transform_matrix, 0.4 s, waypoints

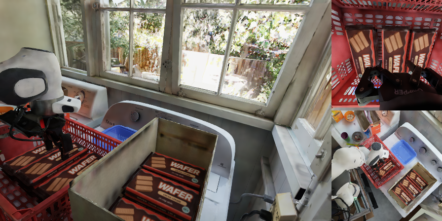R 349 173 83, 0 1 -100, -25 97 0, 88. Camera 240 -392 482, 70 60 -38, 68 -73 11
matrix: -0.967 -0.254 0.001 0.349 -0.254 0.967 0.005 0.173 -0.002 0.005 -1.000 0.083; gripper: 0.088

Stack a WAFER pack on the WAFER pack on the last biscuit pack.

matrix: -0.965 -0.261 -0.006 0.352 -0.261 0.965 -0.001 0.173 0.006 0.000 -1.000 0.060
